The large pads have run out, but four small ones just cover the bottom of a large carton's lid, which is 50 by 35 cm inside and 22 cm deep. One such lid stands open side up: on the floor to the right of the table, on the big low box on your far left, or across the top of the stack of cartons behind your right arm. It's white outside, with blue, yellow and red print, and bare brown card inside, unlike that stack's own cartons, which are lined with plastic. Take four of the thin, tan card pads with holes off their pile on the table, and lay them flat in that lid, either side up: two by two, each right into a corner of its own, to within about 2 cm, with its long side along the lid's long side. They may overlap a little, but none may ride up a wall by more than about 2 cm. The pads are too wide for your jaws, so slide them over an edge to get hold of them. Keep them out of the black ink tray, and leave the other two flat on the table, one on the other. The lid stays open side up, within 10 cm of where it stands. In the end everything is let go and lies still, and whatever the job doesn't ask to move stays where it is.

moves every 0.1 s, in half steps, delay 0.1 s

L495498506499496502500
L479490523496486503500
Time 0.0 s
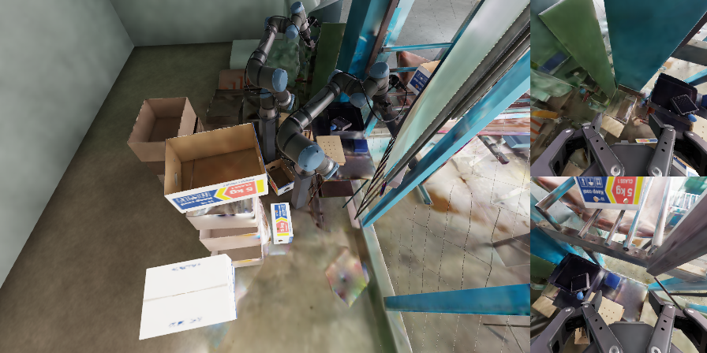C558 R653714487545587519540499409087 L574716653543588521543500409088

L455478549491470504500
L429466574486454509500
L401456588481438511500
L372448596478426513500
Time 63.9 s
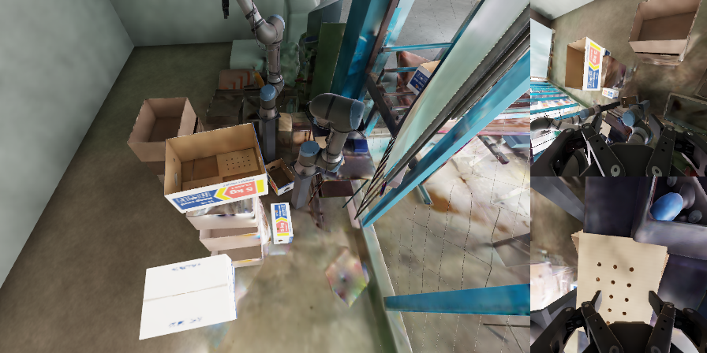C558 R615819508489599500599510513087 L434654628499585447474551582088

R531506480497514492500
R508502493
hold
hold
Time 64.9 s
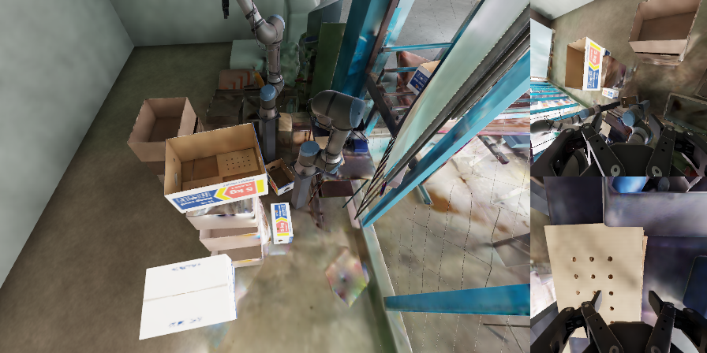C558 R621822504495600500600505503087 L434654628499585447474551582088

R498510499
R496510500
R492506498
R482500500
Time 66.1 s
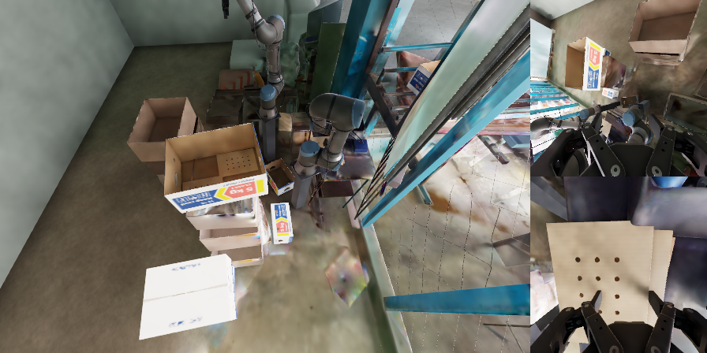C558 R611824504495600499600505505087 L434654628499585447474551582088

R490500502
R498488499
R498478499
R510462498498484504460
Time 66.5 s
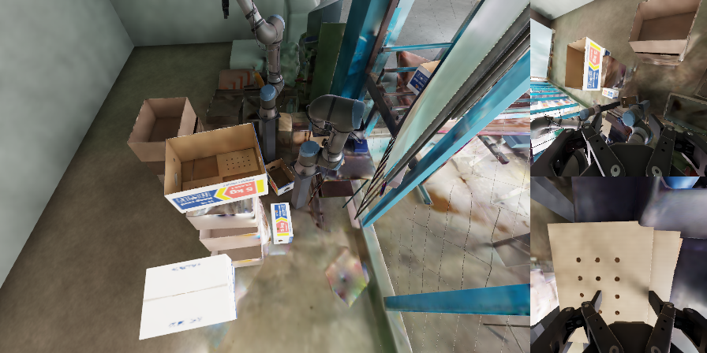C558 R608823504495600500600505506087 L434654628499585447474551582088

R519460498497468505460
R525456495497456505460
R523458494497454505460
R526458493497454505472
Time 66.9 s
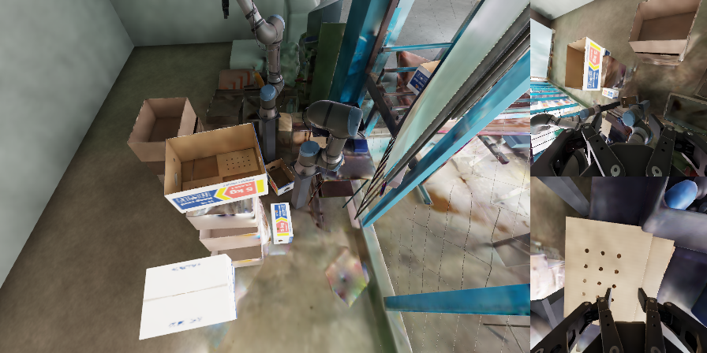C558 R612816504492600497596508525049 L434654628499585447474551582088

R525458495499456506481
R525458495499456506500
R525458495499456506500
R526458493499456506500
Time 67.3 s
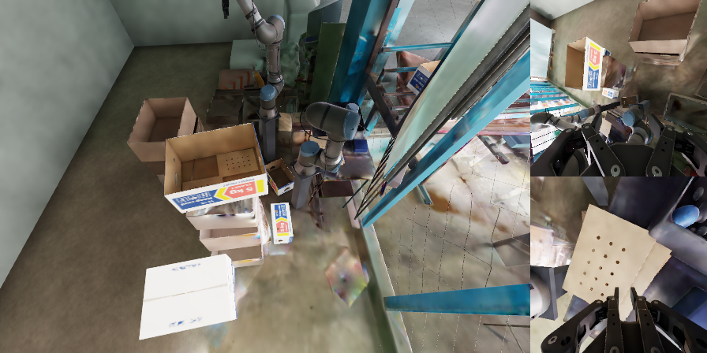C558 R616808503490599493585512551025 L434654628499585447474551582088

R524458492499456506500
R524458492498456508500
R524458492498454508500
R526460493500456509500
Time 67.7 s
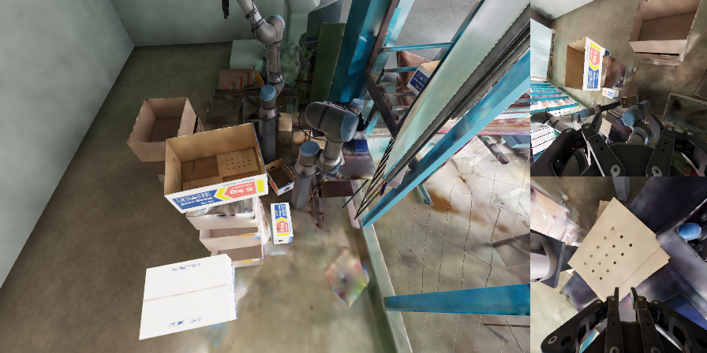C558 R621801501488599489566516573025 L434654628499585447474551582088

R524460492501456507500
R524460492501456507500
R524458492501456507500
R526458493501456507500
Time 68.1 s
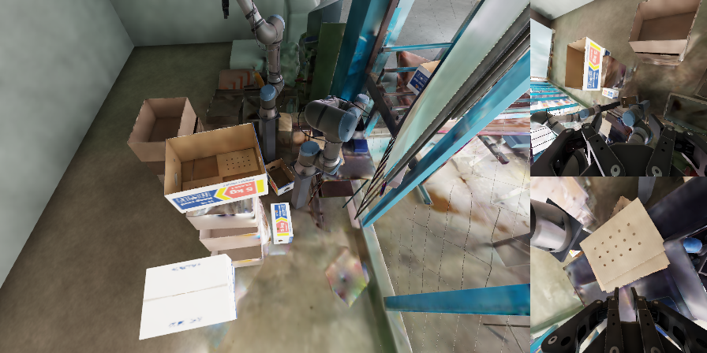C558 R625793500486598485542519589025 L434654628499585447474551582088

R524458492500456509500
R523460489500454509500
R523458489500456509500
R525460490501456507500
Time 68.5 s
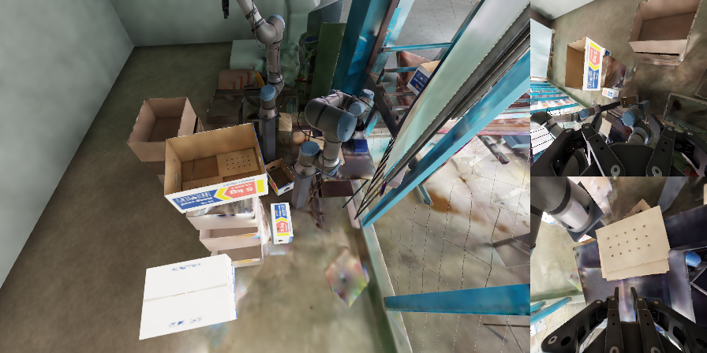C558 R630786498486597482515520597025 L434654628499585447474551582088

R524458492501456507500
R524460492501456507500
R523458489500456509500
R523460489500456509500
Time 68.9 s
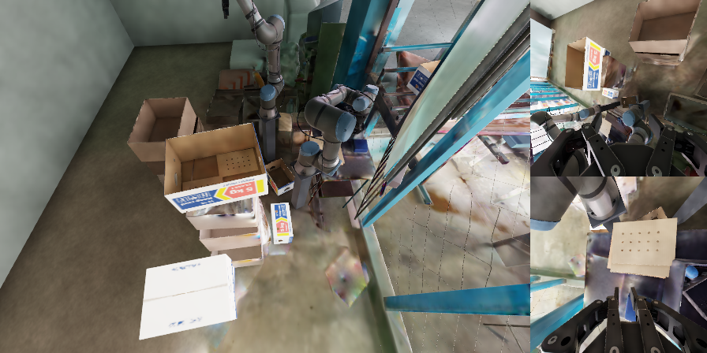C558 R634778497487597478486520597025 L434654628499585447474551582088

R523460489502456510500
R523460489502456510500
R523458489502456510500
R523458489501456507500
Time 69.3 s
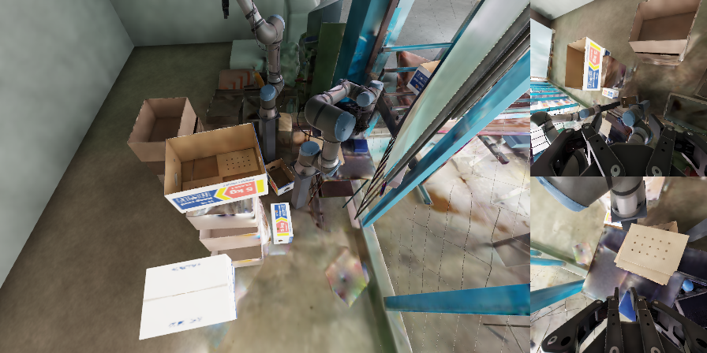C558 R639771495487596475459517589025 L434654628499585447474551582088

R525460490501456507500
R523460489501456507500
R523458489502456510500
R515474492501472507500
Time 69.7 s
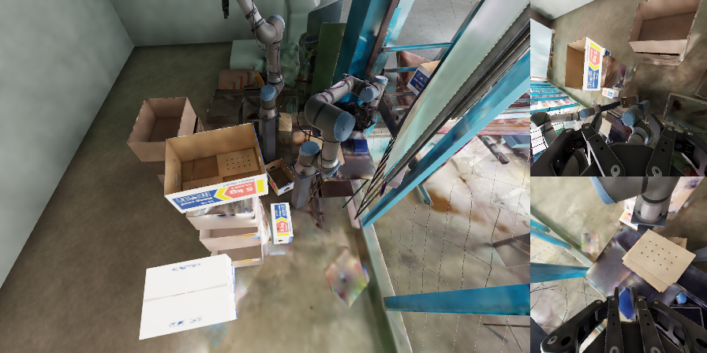C558 R643763493490596473435514574025 L434654628499585447474551582088

R506488496501488503500
hold
hold
hold
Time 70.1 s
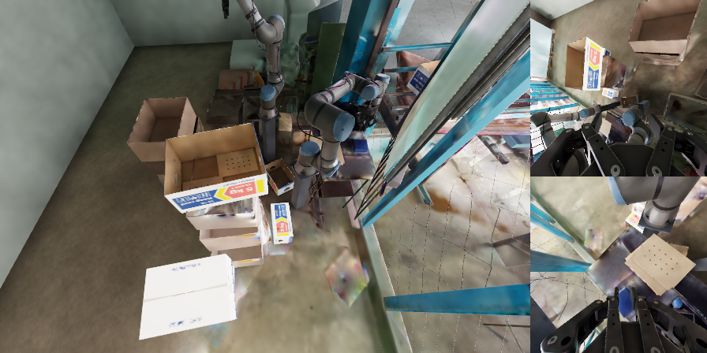C558 R644761492490596472428513569025 L434654628499585447474551582088

hold
R498504504499496502500
R493510514498488504500
R481522528495474506500
R468534544493458510500
R456546556489444512500
